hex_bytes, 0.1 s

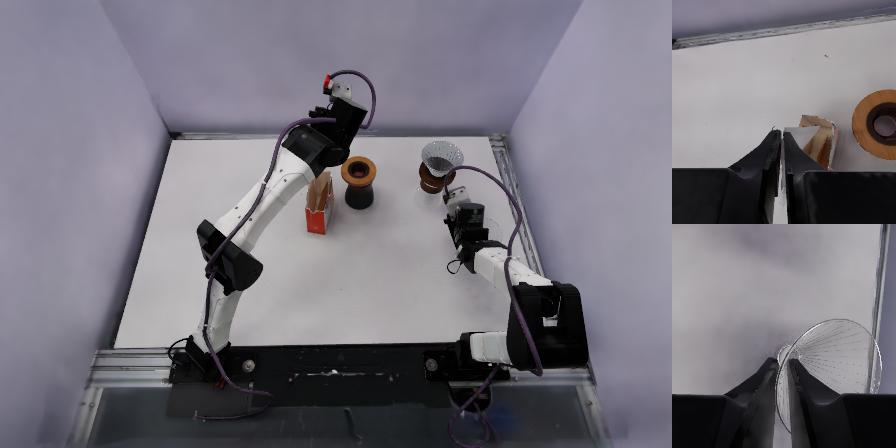R 364 884 500, 26 64 72, 89 -45 8, 7. L -42 651 624, -18 47 87, 96 27 6, 1. Camera 953, 0 86 51, 100 0 0

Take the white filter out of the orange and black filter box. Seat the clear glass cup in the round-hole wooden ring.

800800800800800800FFF7FD806802800800800FFF
